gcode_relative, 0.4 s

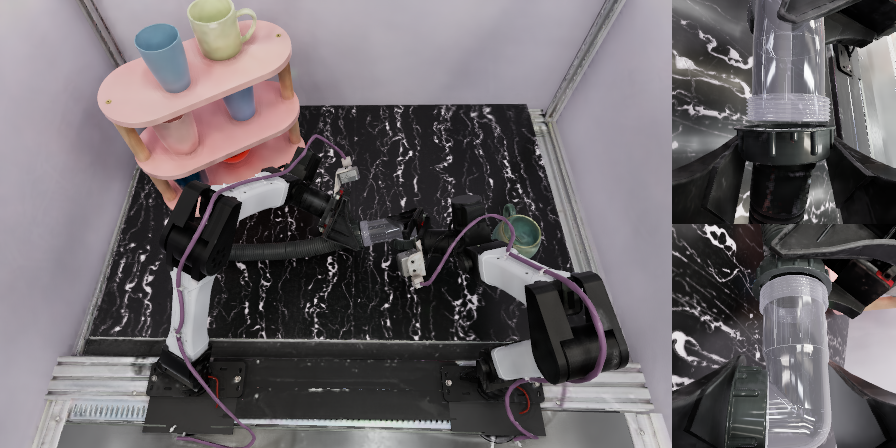R 298 -109 104, 22 90 -37, 52 22 83, 64. L 296 -27 87, -33 -90 -28, -71 4 70, 64. Camera -167 -16 953, 50 3 -87, 2 -100 -3

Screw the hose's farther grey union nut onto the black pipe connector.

T1 G91 G1 X0.3 Y-0.4 Z-0.1 A-0.1 B-0.2 C0.0 S23.2
T2 G91 G1 X0.6 Y-10.4 Z2.5 A0.0 B0.0 C0.0 S58.8
